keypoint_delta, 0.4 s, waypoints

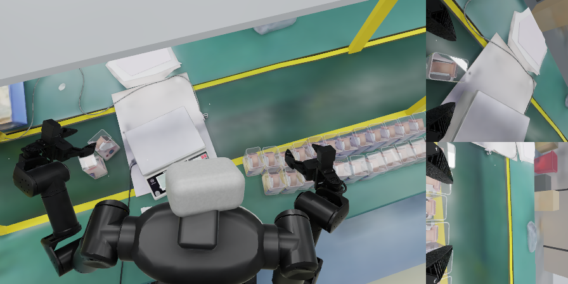R 339 1038 395, -15 56 82, 98 -2 20, 92. L -480 1066 443, 38 68 63, 84 2 -53, 92. Camera 1284, 1 93 37, 100 -1 0

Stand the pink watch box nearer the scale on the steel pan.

L452520540489530437511534467
